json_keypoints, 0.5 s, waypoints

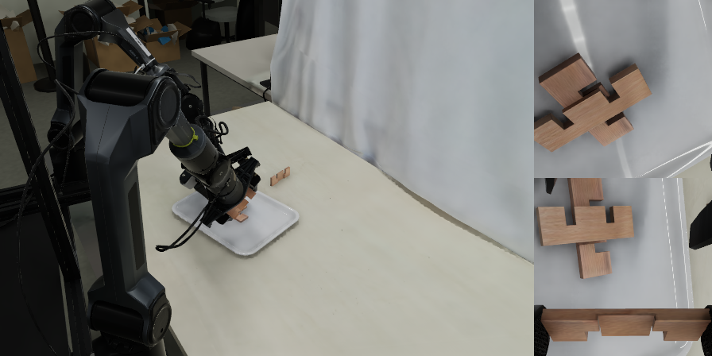R 283 -25 88, 45 43 -78, 80 18 57, 74. L 296 53 59, 27 -39 -88, 94 -10 34, 88. Camera -21 -738 656, 39 74 -55, 89 -46 0
{"right": {"points": [228.3, -76.3, 181.8, 245.1, -33.1, 61.6, 320.4, -16.1, 114.8]}, "left": {"points": [263.7, 99.9, 164.1, 347.0, 47.4, 76.9, 246.0, 58.6, 40.4]}}

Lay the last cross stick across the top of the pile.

{"right": {"points": [229.0, -76.2, 182.3, 261.5, -30.8, 72.7, 303.6, -18.6, 103.3]}, "left": {"points": [266.6, 106.3, 172.4, 357.8, 39.1, 105.0, 285.5, 91.7, 42.7]}}
